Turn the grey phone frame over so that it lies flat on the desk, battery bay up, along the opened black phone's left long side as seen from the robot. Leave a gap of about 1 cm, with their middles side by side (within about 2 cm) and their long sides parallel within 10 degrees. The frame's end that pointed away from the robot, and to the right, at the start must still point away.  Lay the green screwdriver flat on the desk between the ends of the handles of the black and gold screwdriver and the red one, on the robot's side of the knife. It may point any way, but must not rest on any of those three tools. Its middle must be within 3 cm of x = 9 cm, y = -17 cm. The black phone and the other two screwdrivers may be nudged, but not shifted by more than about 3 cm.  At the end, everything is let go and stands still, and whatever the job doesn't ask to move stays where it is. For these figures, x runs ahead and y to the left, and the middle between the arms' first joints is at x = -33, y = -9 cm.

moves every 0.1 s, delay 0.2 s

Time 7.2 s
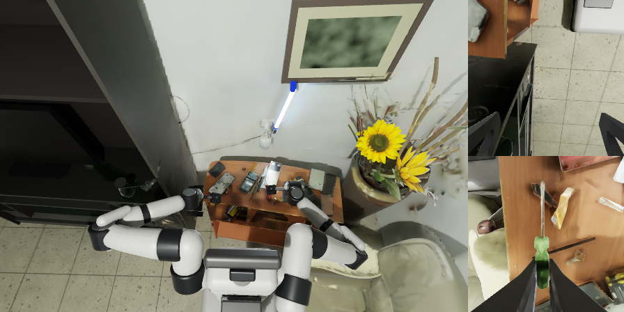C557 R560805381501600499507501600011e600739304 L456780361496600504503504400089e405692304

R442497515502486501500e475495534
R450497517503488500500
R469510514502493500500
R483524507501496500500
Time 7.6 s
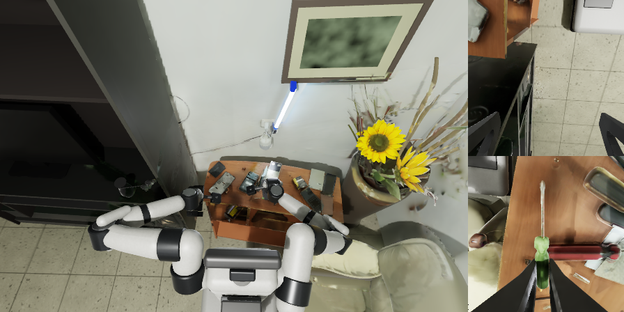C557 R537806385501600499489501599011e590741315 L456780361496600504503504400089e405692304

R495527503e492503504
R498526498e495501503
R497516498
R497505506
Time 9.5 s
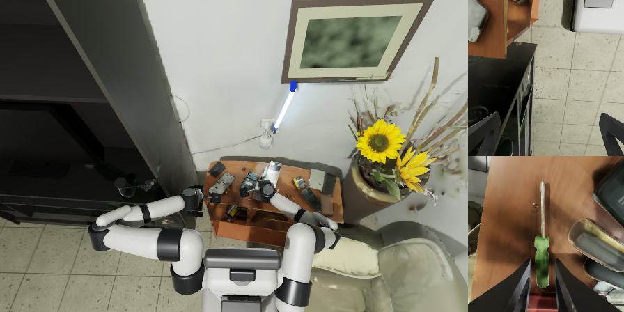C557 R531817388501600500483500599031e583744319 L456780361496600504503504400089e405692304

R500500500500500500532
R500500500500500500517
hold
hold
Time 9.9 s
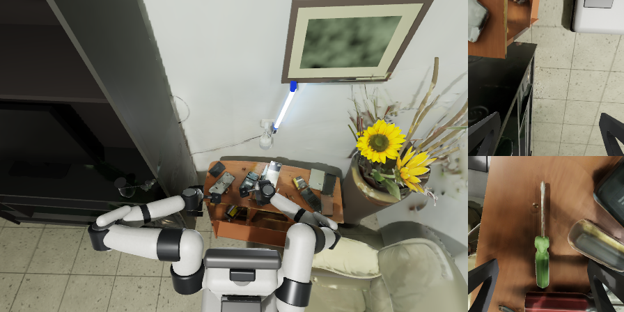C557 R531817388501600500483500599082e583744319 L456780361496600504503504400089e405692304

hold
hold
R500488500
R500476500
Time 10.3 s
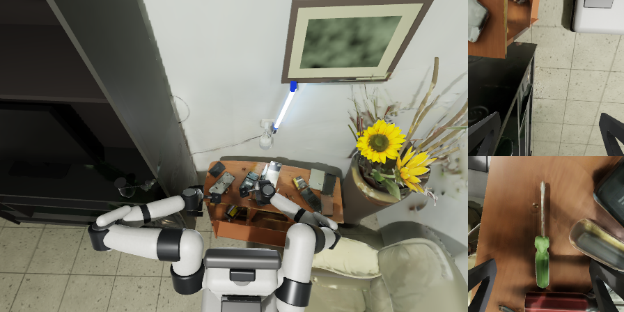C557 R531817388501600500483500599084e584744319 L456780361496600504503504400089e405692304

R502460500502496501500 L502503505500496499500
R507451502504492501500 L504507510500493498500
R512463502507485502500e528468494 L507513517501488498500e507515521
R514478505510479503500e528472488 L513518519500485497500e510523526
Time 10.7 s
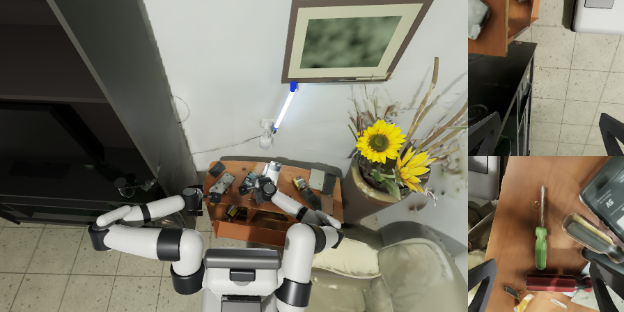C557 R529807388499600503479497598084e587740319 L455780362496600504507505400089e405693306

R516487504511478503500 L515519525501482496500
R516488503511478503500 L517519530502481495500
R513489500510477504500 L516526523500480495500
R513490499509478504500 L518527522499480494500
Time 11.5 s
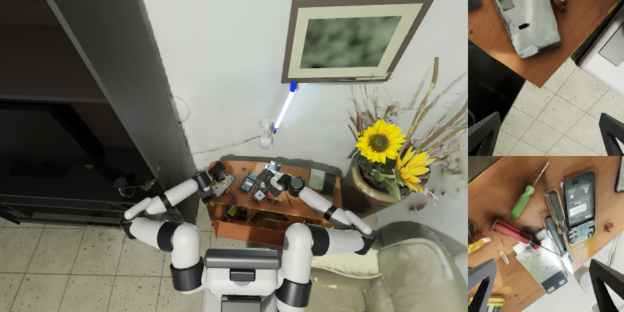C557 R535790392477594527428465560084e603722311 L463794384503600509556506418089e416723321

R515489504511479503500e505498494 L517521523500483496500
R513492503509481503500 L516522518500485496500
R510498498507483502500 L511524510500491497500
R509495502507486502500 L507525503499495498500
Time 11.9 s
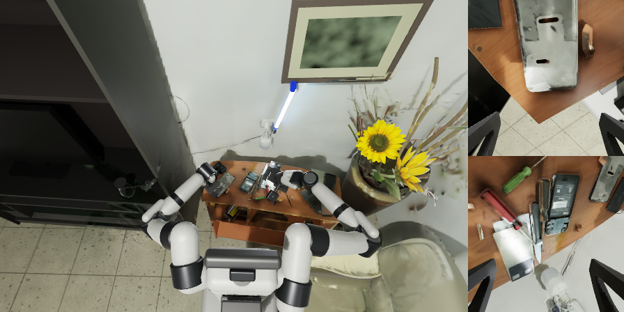C557 R539783394462587531417453529084e606719308 L469802394507599511576502435089e426738325

R506495501505490501500 L504522500
R505498500503493501500 L503517500
R501499500502496501500 L501508502e499496502
R502502501 L501504501e499495503
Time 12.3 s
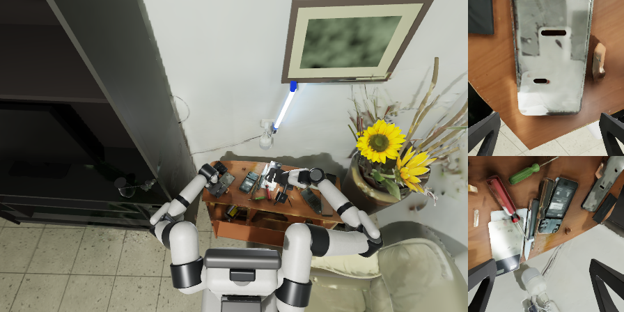C557 R542781394454583531415449509084e606719309 L470810395508599510580499440089e432744325

R501503499
R500503499 L499496505
R501502499 L500497504
R501502499 L499499502
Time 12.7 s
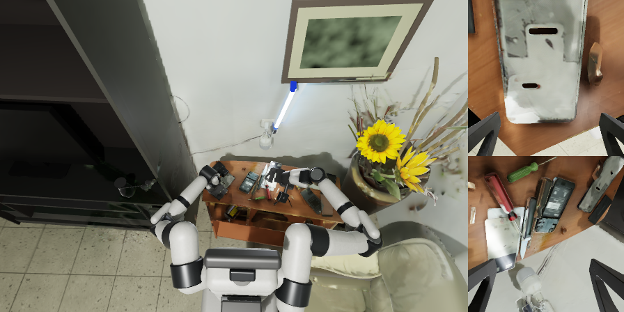C557 R542780395452582531415448506084e606719309 L472813394509599509580498440089e432744326

R501502499
hold
hold
hold
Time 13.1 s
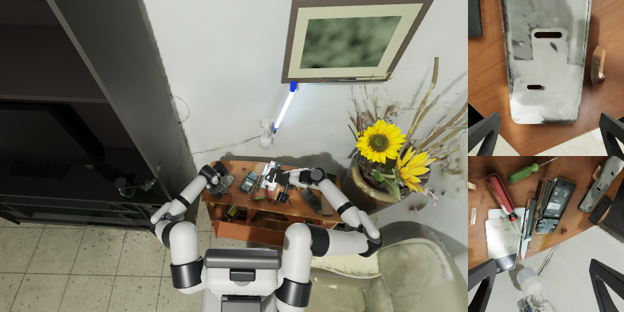C557 R542781394452582531415448506084e606719309 L472813395509599510580499440089e432743326

hold
L501505504
L502511509
L501512506
L506509501
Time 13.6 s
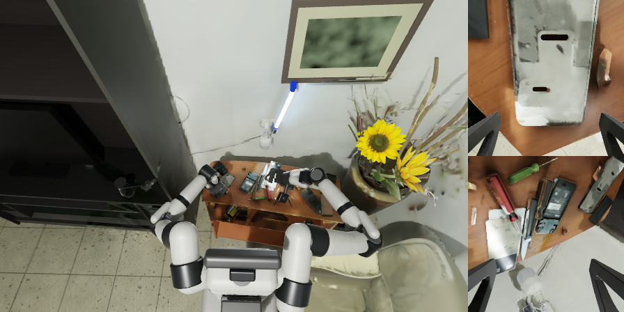C557 R542781394452582531415448506084e606719309 L470814396508599511580500441089e432743326

L505506498
L502504497
L502503497e499497502
L502503497
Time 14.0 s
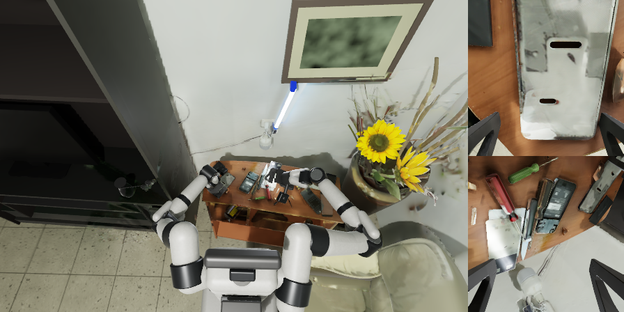C557 R542781394452582531415448506084e606719309 L470816398507599511580501441089e433743328

L500501498
hold
L500501498
hold
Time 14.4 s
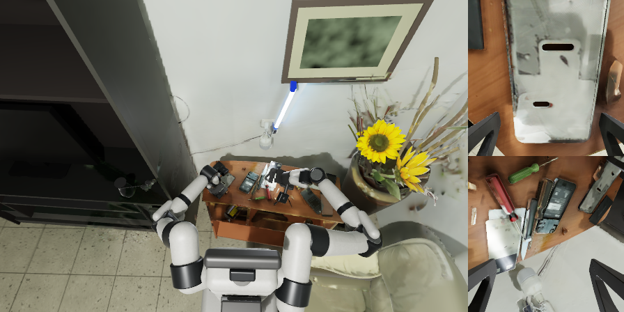C557 R542781394452582531415448506084e606719309 L472817397508599511580500440089e433742328

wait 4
R500500500500500500506 L501501499500499500468
R499500500500500500506 L501501499500499500468
L501501500500500500480
L500500500500500500488
L500488500500500500488
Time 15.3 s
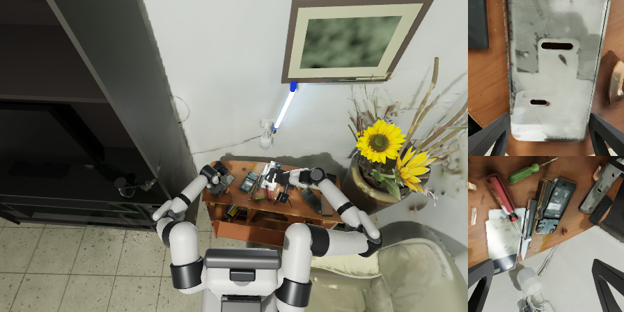C557 R542781394452582531415448506089e606719309 L471817398508599511580500440069e433742328

L500475499500500499488
L505460501498498489490e485482502
L503453502495495481490e479476501
L500450506495493478490
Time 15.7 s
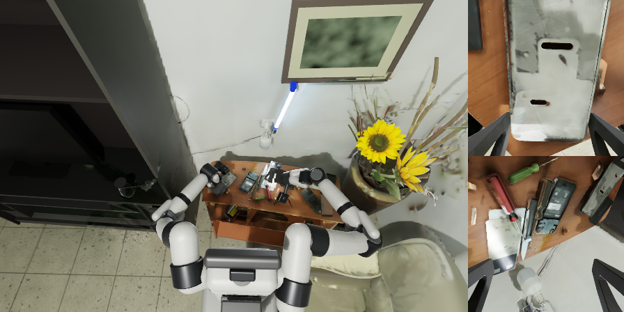C557 R542781394452582531415448506090e606719309 L474811396513599508580494440069e432741328

L507451505494494475490
L515463500492495473490e487482500
L517470501492495473490e490483500
R497497503500499501500 L516477506493493474490
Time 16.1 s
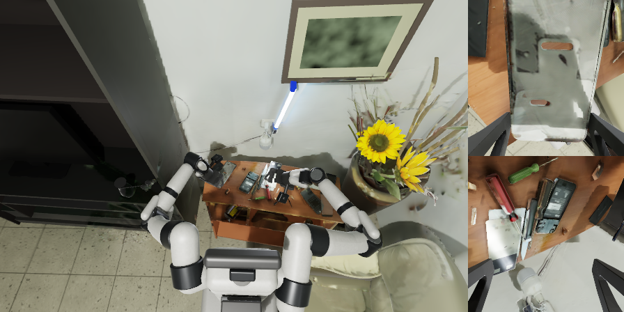C557 R542781394452582531415448506090e606719309 L477792398544590502578463450069e425734328

R493494506500499503500 L520480506493494474490
R487490511500498506500 L523481508493494473490
R485486514500497507500 L525484505492494472490e504502502
R480479520500497510500 L529483505493494471490e505504502
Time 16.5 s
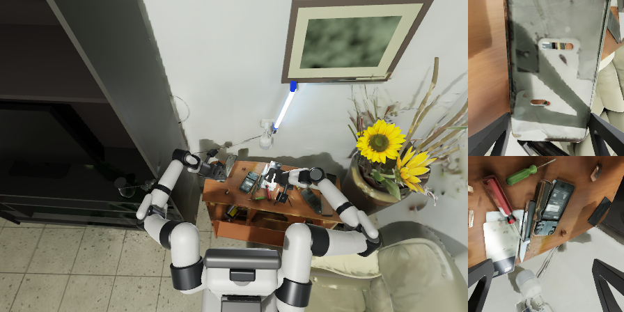C557 R541782395451582529415447506090e605721310 L483782400573569499563433461069e423731328

R475476521500497512500 L525482505493494473490
R472475523501496513500 L525479507493494472490
R471474523501495513500 L526480507493494471490
R473474523500496512500 L526485504492495471490
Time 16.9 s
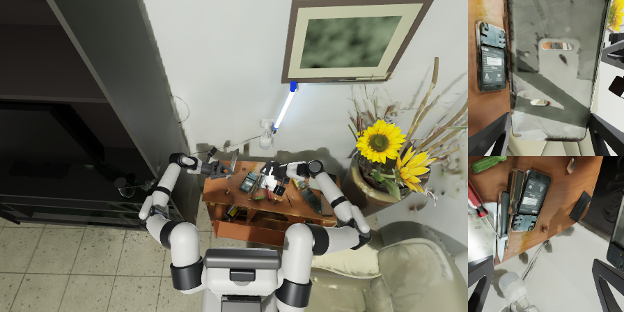C557 R534776402440576526422437504090e599724316 L492775402593537501536410475069e426733329

R474475522500496512500 L525484504492494471490
R476477520501496511500e475508521 L519486504493494471490
R477479518501497510500e475507520 L514490503493494471490e515518497
R479482514501497508500 L509497502492494473490e515517496
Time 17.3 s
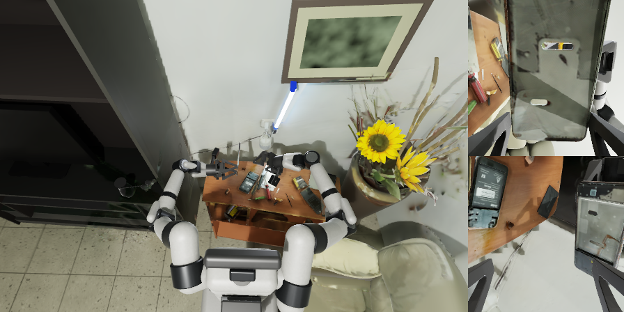C557 R525769410427565522433425501090e591727325 L501769404600499507500401487069e431741328

R482484513500497507500 L507498501493494474490
R486484512501497506500 L507498500494495477490
R487485511501498506500 L505498500495495480490
R489488508501498505500 L503497501497496485490
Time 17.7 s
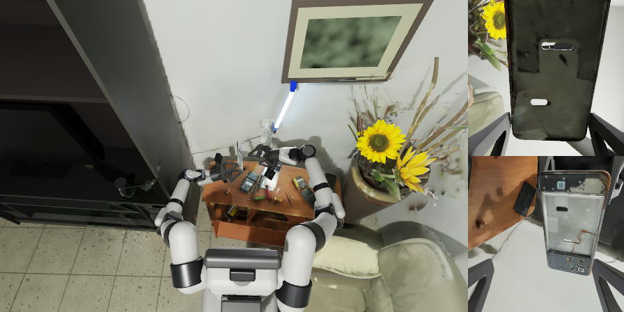C557 R519764415420557520442419500090e583729332 L505767404592466517466406495069e437747327

R491490507500498504500 L502497501497497488490
R494492504 L501498502499498493490
R496493502 L500498501500499497490
R498495501 L501498501
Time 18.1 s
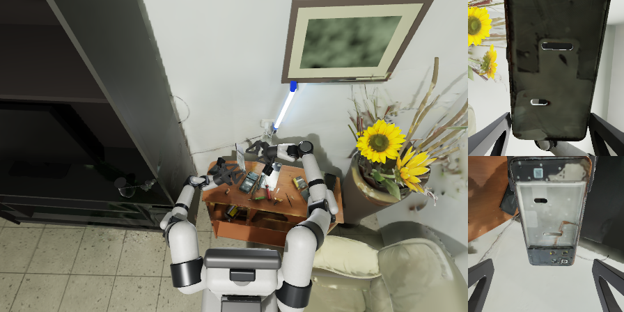C557 R516761418417553518446416499090e578728335 L506767404584451523450414498069e441751326

R499495501
R499495501
R499495501
R499496501
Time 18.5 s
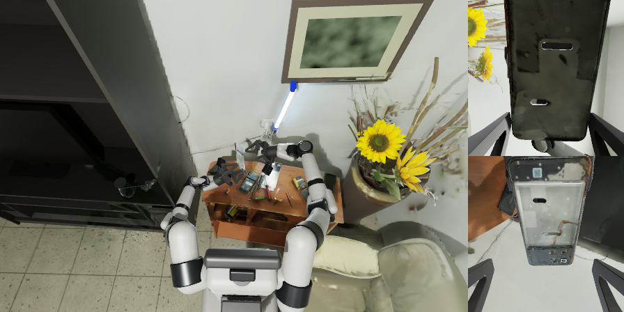C557 R515761418417552518447416499090e577728336 L505766404583449523448415498069e441751326

R499498500
hold
hold
hold
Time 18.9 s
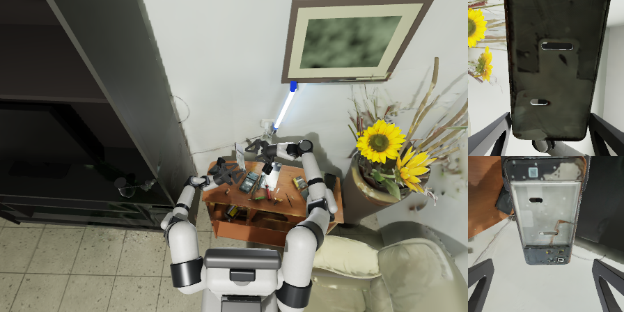C557 R515760419417552518447415498090e577728336 L505766405583449524448415498069e441751326

R491504498501500500500
R482509495
R475514493502499500500
R474523491
R477520493
R481513496
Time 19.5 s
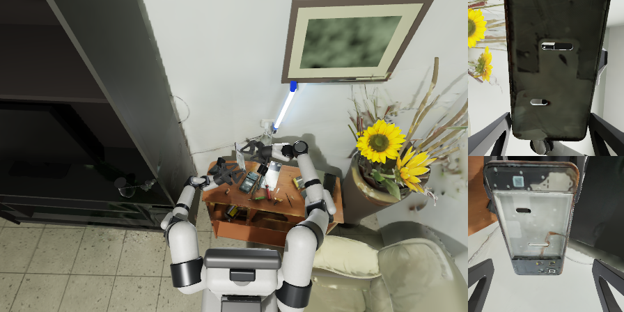C557 R508761417416551519447415494090e576730335 L505766405583449524448415498069e441751326

R491509499
R497506499
R499505499
R500505500
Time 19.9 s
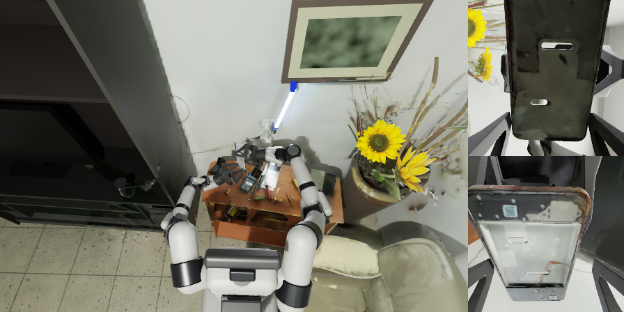C557 R503764416416551518448415494090e574734335 L506766405583449524448415498069e441751326

R500505500
R500505499
R499503499
R500503499
hold
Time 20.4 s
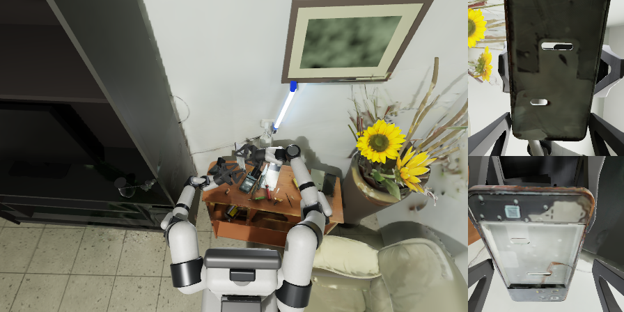C557 R503765416416551518447415494090e574734335 L506766405583449524448415498069e441751326

hold
hold
R501500500501500500469
R502502500501500500469
R501502500500500500481
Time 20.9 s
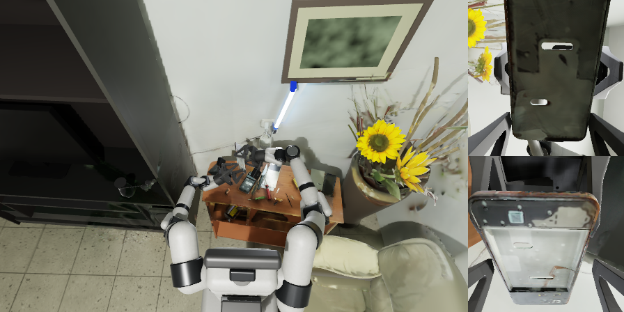C557 R502766416416552518447416494084e574734335 L506766405583449524448415498069e441751326

R500499500500500501490
R500499500500500501490
R500498500500500500490
L500500500500500500521
L500500500500500500521
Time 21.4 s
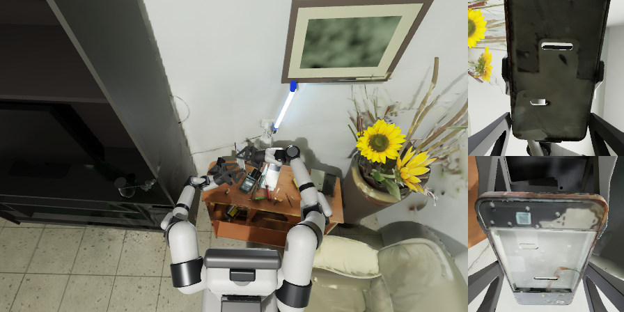C557 R503767416417552518446416494069e574735335 L505766405583449524448415498069e441751326

L500500500500500500517
hold
hold
hold
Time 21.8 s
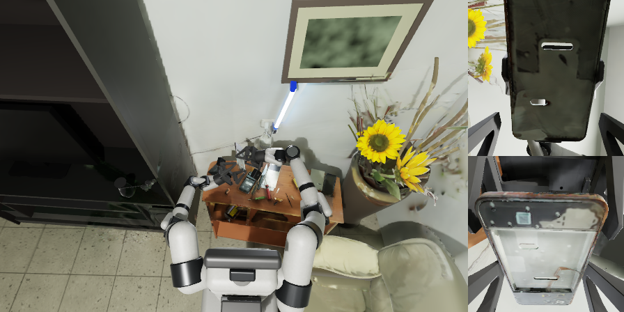C557 R503767416417552518446416494069e574735335 L505766405583449524448415498088e441751326

hold
L486509498
L472518496
L463520498502503511500
L460511502506506521500
R502502501500502496490 L461500506508507526500
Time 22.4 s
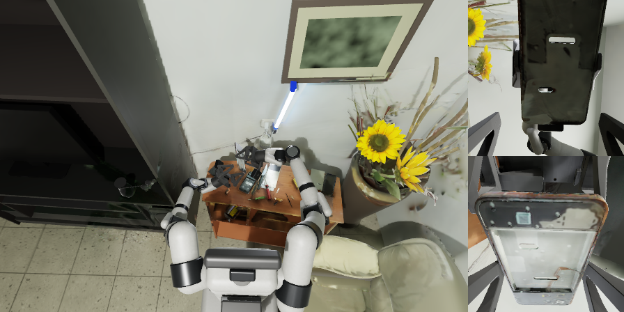C557 R503767416417552518446416494069e574735334 L501771403583449523448414498088e441749327

R504503501500505492490 L465498506508507526500
R507508500499509485490 L467504503507507527500
R510511501499512480490 L466504503507507527500
R505520501498513478490 L466501504508506526500
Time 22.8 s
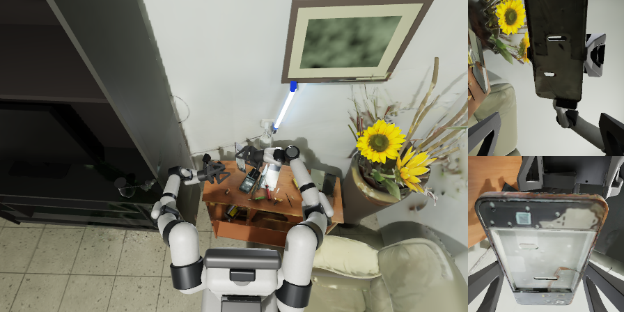C557 R503767417422558523439420497069e576734333 L488774405597479509479403491088e434737332

R500526502499513478490 L467500504508506524500
R495530500499513477490 L471503503506505521500
R493529500499513477490 L476502503505504518500
R492528502499513477490e478514505 L482500503504503513500
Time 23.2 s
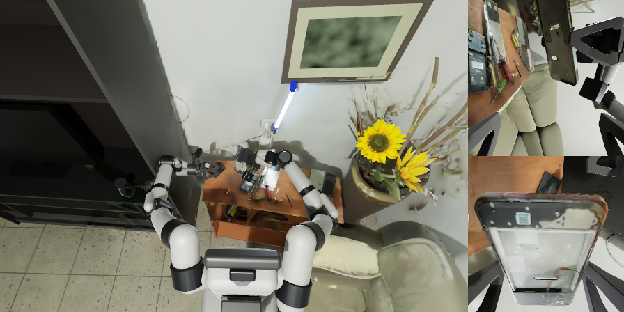C557 R504776417449579533419442513069e579734331 L476776405599512500512402482088e430727335

R488526502499512478490e471515507 L483501502503502511500
R486527501499512479490 L489501501502501506500
R487530499499512478490 L493501501501500503500
R491530501500512479490 L496501500
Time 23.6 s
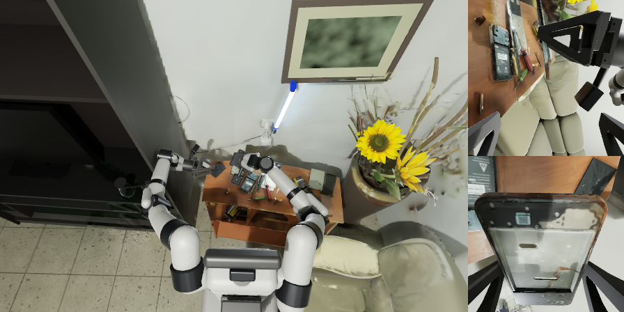C557 R502787418485591538409472531069e571737333 L471776406596527496525406477088e429722335

R489529502500512481490 L496501500
R491532501500507488490 L496501500
R492534500500502495490 L496501500
R497529501 L497500500
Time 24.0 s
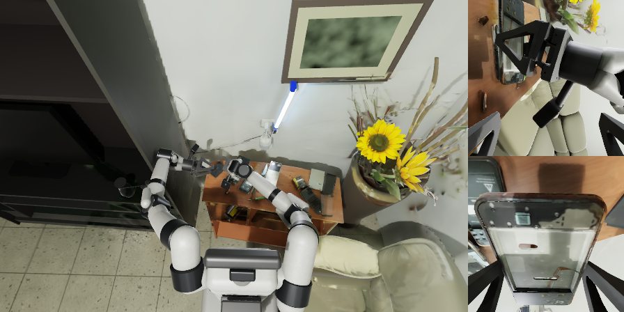C557 R500800418517592536412498547069e557740336 L470776406596528496526406476088e429721335

R501526499 L497500500
R499512500
R496503501 Le501495502
R497499502 Le501495502
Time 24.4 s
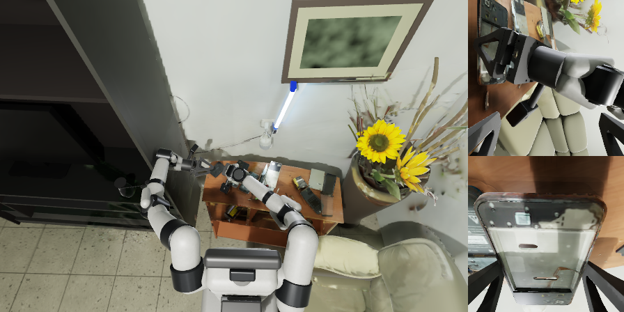C557 R500811418521591535412501548069e551742336 L470776406596528496527407476088e428721335

R498499502 L500498502
L501498501
hold
hold
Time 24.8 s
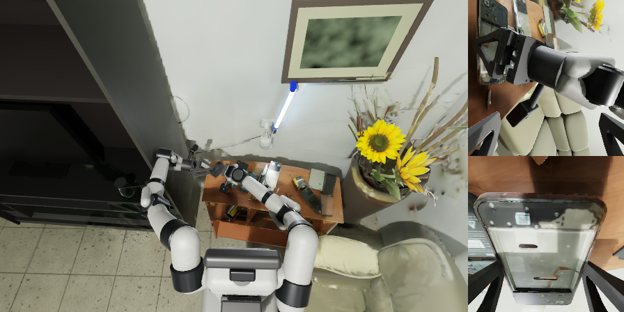C557 R499811418520591535412501548069e551742336 L469777406595530496528407476088e428720335

hold
hold
hold
hold
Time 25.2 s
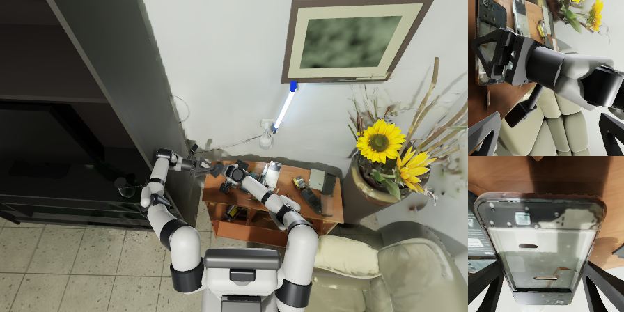C557 R499811418520591536412501547069e550742336 L470776406596529496528407476088e428720335

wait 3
R499505500
R499510500
R498511497
R498509495
R496505493
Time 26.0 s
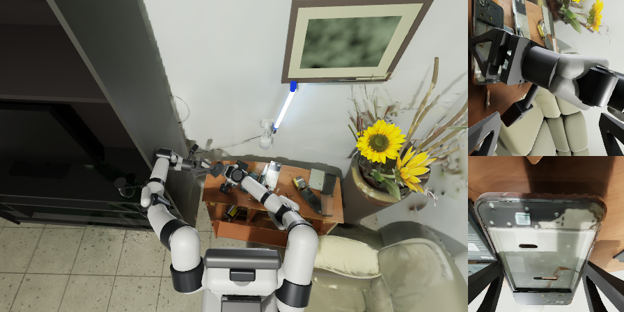C557 R499813419520591536412501547069e549742336 L470776406596529496528407476088e428720335

R495503491
R495502489
R496501489
R502500493497501500490
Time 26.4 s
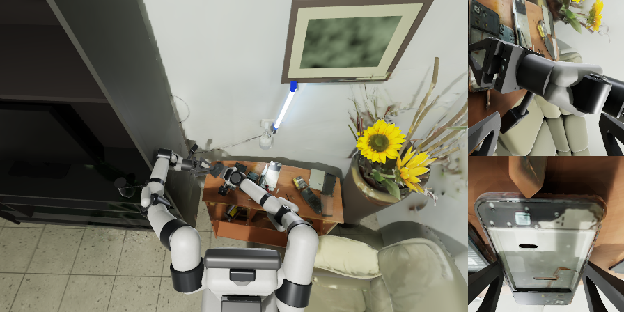C557 R496815416519591537412499547069e549743336 L470776406596529496528407476088e428720335

R503499495494501502490
R503495498492500503490
R503494498491500504490
R500495495493500503490
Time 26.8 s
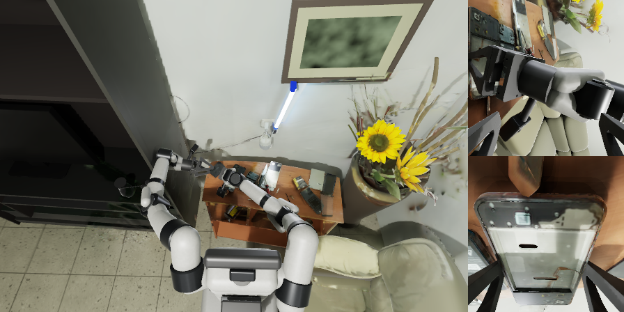C557 R495815414517593533412499548069e550744335 L470776406596529496528407476088e428720335

R498497491495500501490
R497502490494499502490
R497505491492499504490
R500506495492500504490
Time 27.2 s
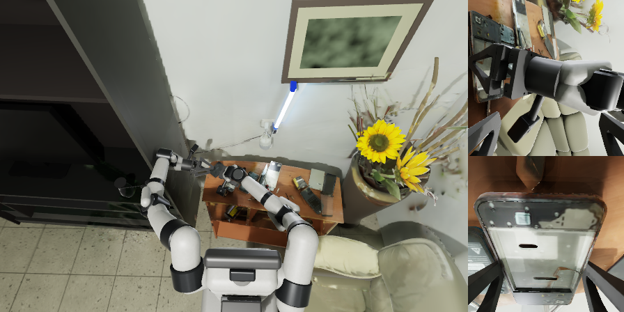C557 R494813412513596525412500548069e550743336 L470776406596529496528407476088e428720335

R500504498493500504490
R497502499494499503490
R497499500496499502490
R498500499
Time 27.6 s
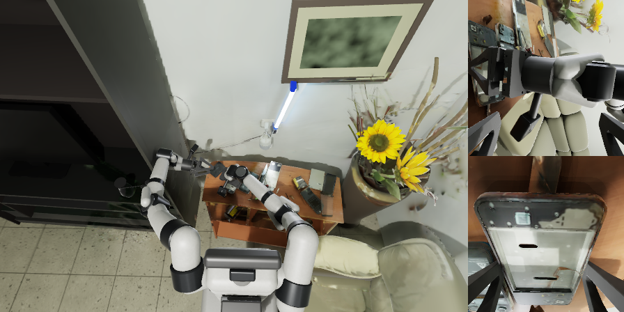C557 R495816410510598516412501548069e549743336 L470776406596529496528407476088e428720335

hold
hold
hold
hold
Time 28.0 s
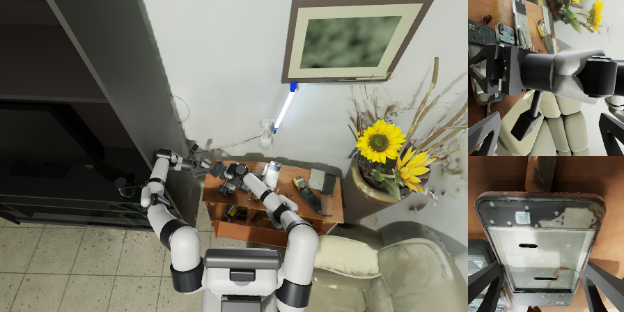C557 R494816411509599514412501548069e548742337 L470776406595529496528407476088e428720335

hold
hold
hold
hold
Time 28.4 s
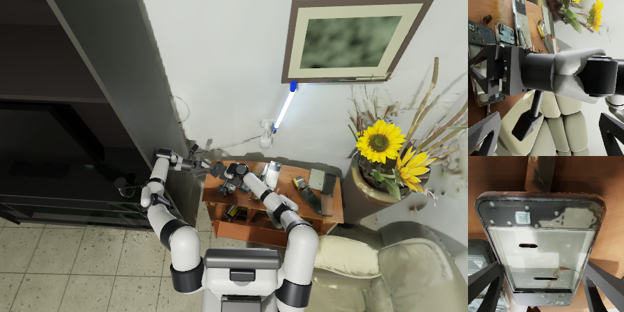C557 R494816410509599514412501547069e548742337 L470776406595529496528407476088e428720335

R502500502
R504500505
R506501508
R507501510
R507500510
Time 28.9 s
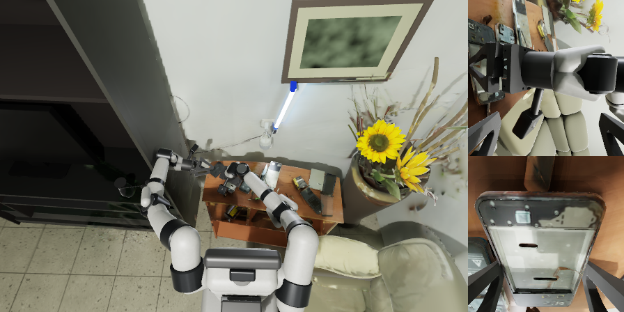C557 R494816411507599513412500547069e547741338 L470776406595529496528407476088e428720335

R507500511502501499490
R504500508504500498490
R502501505506500496490
R501502502507500495490
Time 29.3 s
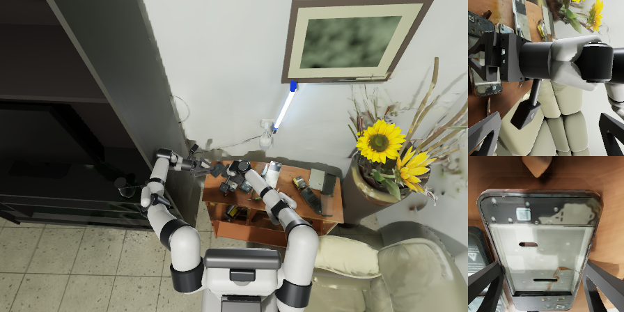C557 R496817414507599513412500548069e546739339 L470776406595529496528407476088e428720335

R500501502508500496490
R503504499506500496490
R505506499505501497490
R504503501503501498490
